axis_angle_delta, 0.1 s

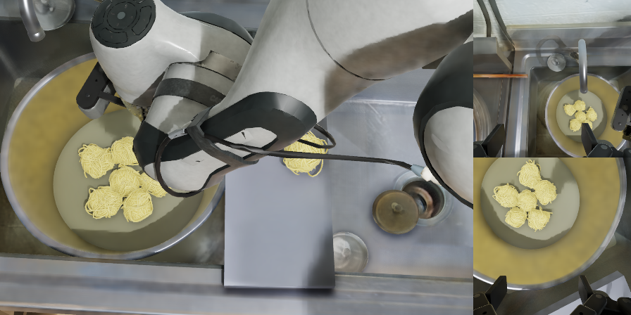R 368 83 46, 9 -7 -99, 90 -42 11, 86. L 350 355 385, 46 0 -89, -3 -100 -2, 90. Camera -39 -14 950, 38 1 -92, 3 -100 0

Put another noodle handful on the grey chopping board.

right position: 0.7 3.0 -5.6; rotation: -0.07 0.26 0.96 14.1; gripper: 8.6
left gripper: 9.0
